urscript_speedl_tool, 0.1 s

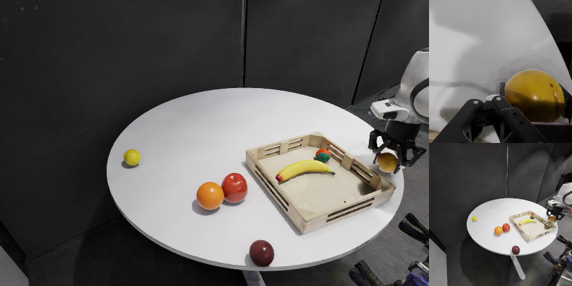R 507 512 609, 0 100 0, 57 0 -82, 57. Camera 531, -2 56 83, 100 3 0

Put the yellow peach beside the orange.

speedl(in_tool([-0.090, -0.039, -0.149, 0.03, 0.01, 0.01]), a=5)
rq_move(207)
